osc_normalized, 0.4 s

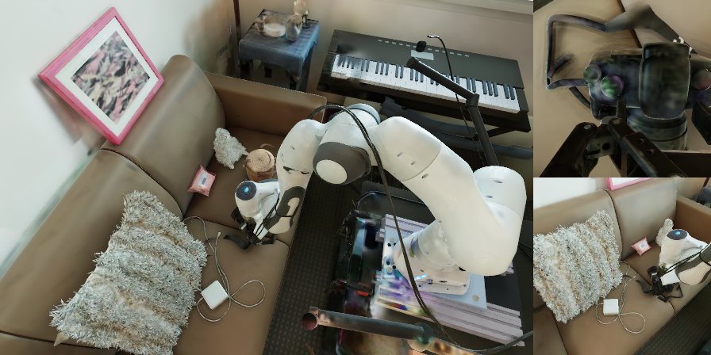R 555 -60 61, -4 -8 -100, 44 89 -9, 64. Camera 376 363 1199, 15 -50 -85, -96 -29 0

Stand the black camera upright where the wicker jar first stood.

[-0.009, -0.002, 0.143, 0.000, 0.000, 0.000, -0.46]
